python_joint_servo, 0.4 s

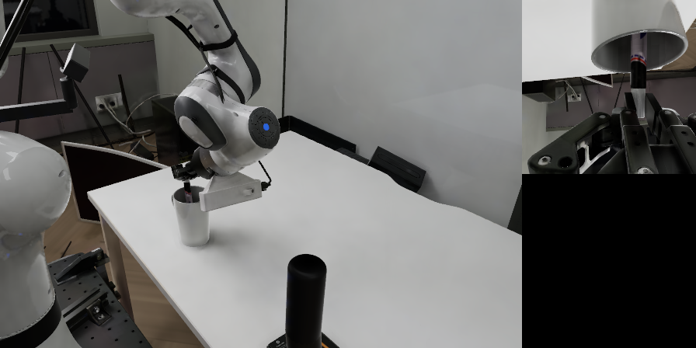R joints 29 11 -18 -145 85 124 -143, 414 243 172, 1 81 -59, -99 8 9, 12. Camera -14 -527 630, 57 68 -47, 77 -64 0
arm.servo_j([0.499, 0.187, -0.310, -2.525, 1.487, 2.161, -2.498])
arm.gripper.move(0.012)

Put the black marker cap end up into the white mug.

arm.servo_j([0.490, 0.279, -0.308, -2.472, 1.510, 2.126, -2.540])
arm.gripper.move(0.000)
